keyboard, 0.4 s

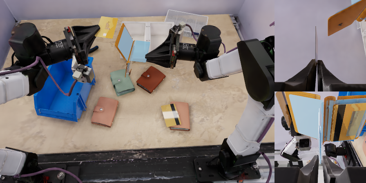R 40 501 447, -99 0 14, 0 100 -1, 6. L -122 417 471, 91 0 41, -3 100 6, 0. Camera 702, 0 85 53, 100 0 0

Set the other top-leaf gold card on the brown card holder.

R> d1 w1 i1 x6 L> a1 r3 x1
